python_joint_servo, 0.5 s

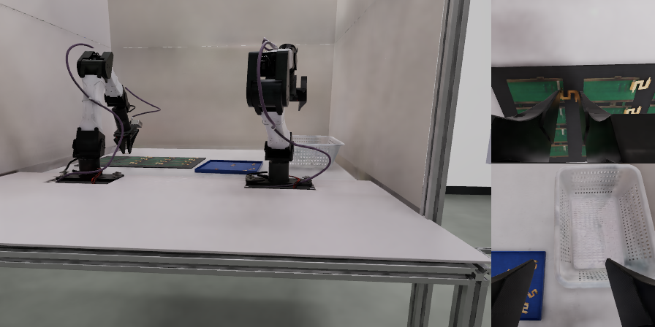R joints -11 34 47 -38 -6 -2, 233 -332 236, 90 -7 -43, -8 -100 0, 94. L joints 12 111 78 -35 7 12, 407 382 38, 39 -3 -92, -3 -100 2, 27. Camera -890 -273 226, 98 8 -18, 8 -100 0
right.servo_j([-0.185, 0.595, 0.824, -0.666, -0.097, -0.038])
right.gripper.move(0.094)
left.servo_j([0.210, 1.938, 1.366, -0.607, 0.114, 0.217])
left.gripper.move(0.027)

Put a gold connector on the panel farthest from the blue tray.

left.servo_j([0.214, 1.940, 1.385, -0.606, 0.098, 0.208])
left.gripper.move(0.020)
